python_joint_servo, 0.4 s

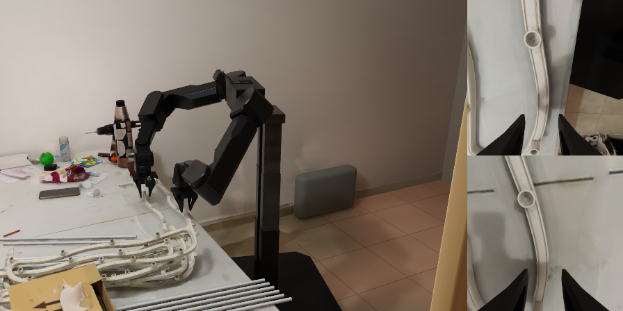R joints -74 15 111 -77 -61 28 57, 532 -22 45, 3 3 -100, 98 19 3, 34. L joints 46 -43 -90 118 48 8 -79, 371 145 46, 1 0 -100, -94 -34 -1, 35. Torso joints 80. Base. Camera 471 1898 910, -16 -93 -34, -99 17 0
right.servo_j([-1.297, 0.253, 1.934, -1.352, -1.073, 0.482, 0.995])
right.gripper.move(0.034)
left.servo_j([0.796, -0.756, -1.563, 2.062, 0.837, 0.147, -1.384])
left.gripper.move(0.035)
torso.move(0.080)
base.move(0.000, 0.000, 0.000)

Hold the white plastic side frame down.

right.servo_j([-1.227, 0.592, 1.789, -1.611, -0.956, 0.262, 0.814])
right.gripper.move(0.035)
left.servo_j([0.782, -1.097, -1.577, 2.272, 0.895, 0.283, -1.274])
